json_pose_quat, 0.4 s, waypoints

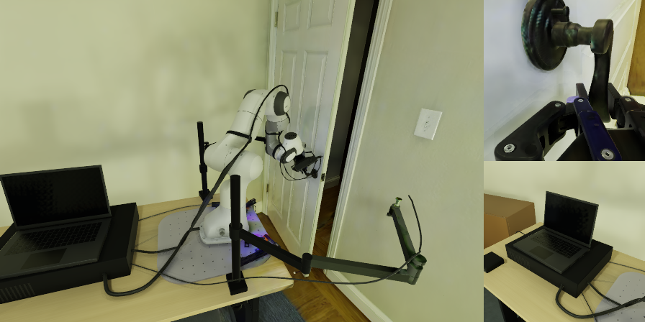R 387 -577 17, 25 -49 -84, 10 87 -48, 21. Camera -830 206 740, 87 -26 -43, -28 -96 0
{"arm": {"position": [0.387, -0.577, 0.017], "rotation": [0.137, 0.019, 0.958, -0.251], "gripper": 0.021}}

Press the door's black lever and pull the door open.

{"arm": {"position": [0.397, -0.518, 0.027], "rotation": [0.151, 0.066, 0.957, -0.241], "gripper": 0.000}}
